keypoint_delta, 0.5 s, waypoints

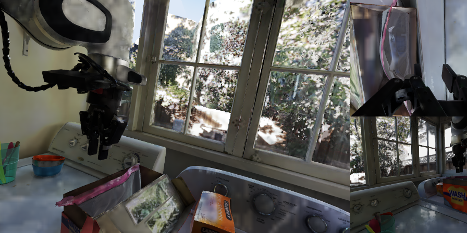R -160 154 397, 0 100 0, -87 0 49, 35. Camera 429, 2 10 99, 99 -16 0

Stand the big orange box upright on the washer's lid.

R524584511502498502509501496
